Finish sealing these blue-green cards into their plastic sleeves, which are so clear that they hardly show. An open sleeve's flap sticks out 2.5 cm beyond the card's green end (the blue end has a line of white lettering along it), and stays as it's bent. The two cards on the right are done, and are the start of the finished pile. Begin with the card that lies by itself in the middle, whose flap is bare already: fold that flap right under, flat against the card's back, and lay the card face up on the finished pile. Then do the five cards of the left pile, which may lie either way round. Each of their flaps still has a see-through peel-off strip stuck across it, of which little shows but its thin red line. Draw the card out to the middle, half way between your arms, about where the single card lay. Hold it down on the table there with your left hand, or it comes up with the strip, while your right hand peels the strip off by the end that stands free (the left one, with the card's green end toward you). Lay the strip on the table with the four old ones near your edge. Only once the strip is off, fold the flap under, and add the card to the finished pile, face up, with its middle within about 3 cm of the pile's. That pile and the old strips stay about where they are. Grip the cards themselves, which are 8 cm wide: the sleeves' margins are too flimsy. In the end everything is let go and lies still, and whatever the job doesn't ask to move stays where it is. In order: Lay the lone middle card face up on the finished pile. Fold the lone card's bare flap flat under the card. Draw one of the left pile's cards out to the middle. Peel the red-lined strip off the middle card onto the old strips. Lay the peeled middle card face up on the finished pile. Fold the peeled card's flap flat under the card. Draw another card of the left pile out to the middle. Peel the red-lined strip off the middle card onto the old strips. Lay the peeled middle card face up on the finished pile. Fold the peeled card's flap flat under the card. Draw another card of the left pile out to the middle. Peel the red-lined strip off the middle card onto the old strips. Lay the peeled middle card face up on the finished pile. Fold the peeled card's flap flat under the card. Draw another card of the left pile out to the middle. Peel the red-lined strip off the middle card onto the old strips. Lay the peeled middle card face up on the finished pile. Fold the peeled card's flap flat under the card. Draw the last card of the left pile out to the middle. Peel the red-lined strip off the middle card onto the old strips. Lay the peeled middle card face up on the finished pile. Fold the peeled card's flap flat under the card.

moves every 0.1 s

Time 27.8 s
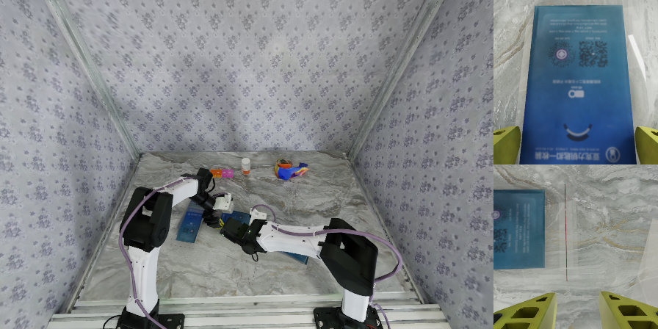C547 R514695337512583554598501478029 L484701358560579490481502402074

R500496504503500498500 L503508488495502498490
R500496503 L501504490496502500490
R501498501 L500502494
L499502495
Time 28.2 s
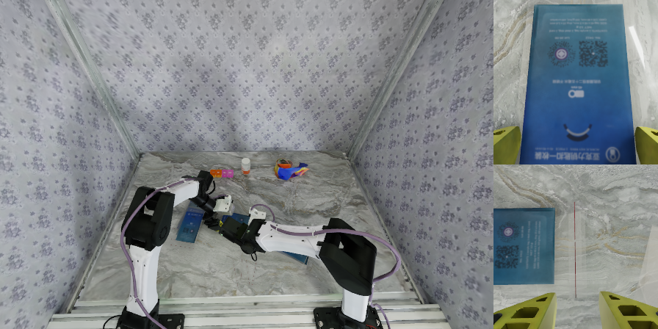C547 R514695338512582556597501478029 L485702356562578487479500402074

L498501496
R502500499 L498501498
R502501498 L497501498
R502501498 L498501499
